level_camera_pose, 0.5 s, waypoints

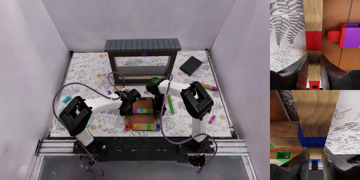R 124 928 356, 0 96 -27, 100 0 -2, 20. L -70 919 370, 1 97 25, 100 0 -1, 20. Camera 949, -2 86 51, 100 2 0
R531732339500596473600500498020 L482730342501597525600500499020

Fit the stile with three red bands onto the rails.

R531734340500597476600499499001 L483730343501597526600500499000
